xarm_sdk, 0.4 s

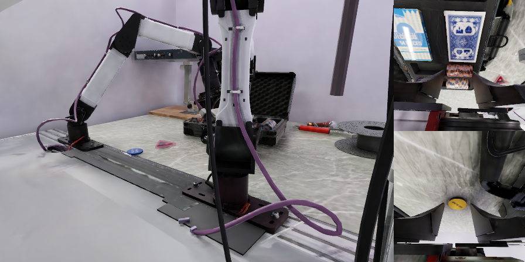R 243 -189 16, -2 7 -100, 100 3 -2, 70. L 368 25 74, 7 -32 -95, -97 -25 1, 75. Camera -373 -551 264, 73 64 -26, 66 -75 -1
right.set_servo_cartesian([243.0, -188.5, 16.4, -178.8, -3.9, 91.7])
right.set_gripper_position(688)
left.set_servo_cartesian([367.8, 24.7, 74.1, 179.4, -18.9, -75.3])
left.set_gripper_position(736)

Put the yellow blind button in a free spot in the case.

right.set_servo_cartesian([244.0, -186.7, 17.2, -179.6, -4.2, 91.8])
right.set_gripper_position(685)
left.set_servo_cartesian([316.8, 38.6, 103.9, 179.7, -19.8, -66.7])
left.set_gripper_position(729)
